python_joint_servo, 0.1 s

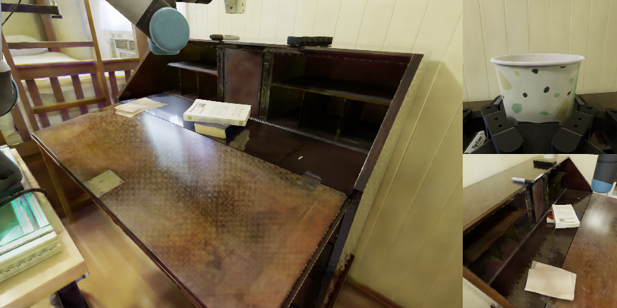R joints -208 -71 113 -222 -70 0, 686 -114 388, 99 -13 0, -13 -99 0, 74. Camera 70 -665 294, 65 59 -47, 68 -73 2
arm.servo_j([-3.626, -1.243, 1.973, -3.876, -1.218, -0.005])
arm.gripper.move(0.074)

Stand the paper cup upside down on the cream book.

arm.servo_j([-3.646, -1.225, 1.986, -3.892, -1.198, -0.104])
arm.gripper.move(0.075)
